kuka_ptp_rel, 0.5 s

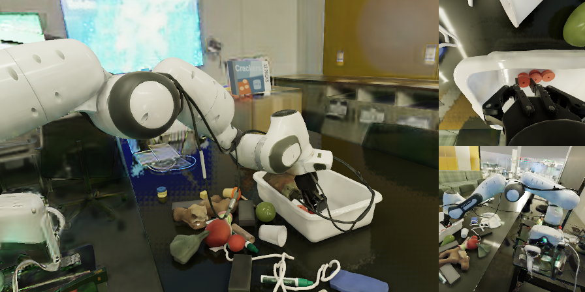R joints 18 75 -7 -54 0 147 20, 823 192 51, 33 -1 -94, 6 100 1, 34. Camera 268 -431 528, 36 89 -30, 92 -39 -7

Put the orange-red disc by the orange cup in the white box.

PTP_REL {A1 -0.14, A2 1.42, A3 -0.04, A4 2.41, A5 0.10, A6 -1.30, A7 -0.02}
GRIP(52.2)
